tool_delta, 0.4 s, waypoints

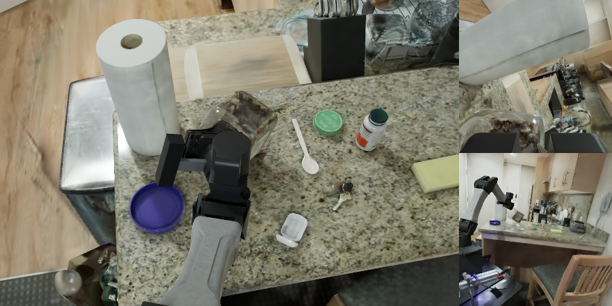R -9 638 490, -30 24 92, 30 -90 33, 4. Camera 817, 0 83 56, 100 -1 0

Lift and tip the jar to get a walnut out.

R495488510480524457496
